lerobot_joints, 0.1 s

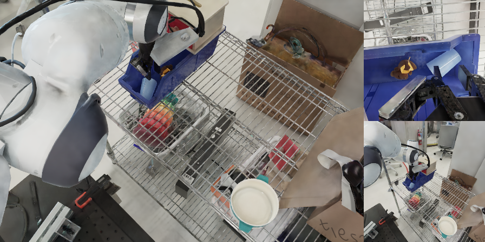R joints 9 51 20 -78 -18 122 -59, 657 284 123, -8 -1 -100, -100 -1 8, 34. Camera 285 -218 925, 34 35 -87, 71 -70 0
{"j1.pos": 8.7, "j2.pos": 51.3, "j3.pos": 19.6, "j4.pos": -78.0, "j5.pos": -17.6, "j6.pos": 121.9, "j7.pos": -58.6, "grip.pos": 38}

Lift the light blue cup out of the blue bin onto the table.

{"j1.pos": 8.7, "j2.pos": 51.9, "j3.pos": 19.7, "j4.pos": -77.3, "j5.pos": -16.2, "j6.pos": 121.6, "j7.pos": -59.5, "grip.pos": 38}
